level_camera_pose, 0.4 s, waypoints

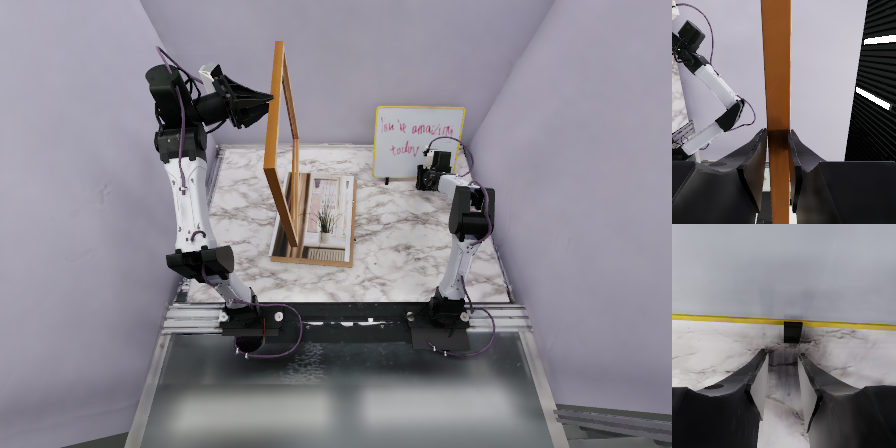R 367 940 728, -6 72 69, 100 2 6, 30. L -149 406 544, 85 1 53, 0 -100 2, 20. Camera 959, 1 87 49, 100 -1 0
R592735432494572569600502506030 L463601386585501553500400502020

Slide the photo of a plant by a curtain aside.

R587723423491572569599501511024 L463602386585501553499400502000
